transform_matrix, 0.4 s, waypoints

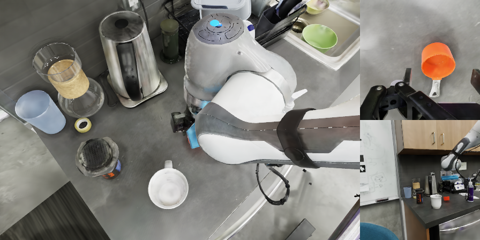R 543 112 77, 1 0 -100, 41 91 0, 81. Camera 379 322 643, 34 -30 -89, -66 -75 0
matrix: -0.911 0.412 0.006 0.543 0.412 0.911 0.000 0.112 -0.005 0.003 -1.000 0.077; gripper: 0.081

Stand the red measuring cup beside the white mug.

matrix: -0.907 0.421 0.002 0.548 0.421 0.907 -0.003 0.113 -0.003 -0.002 -1.000 0.027
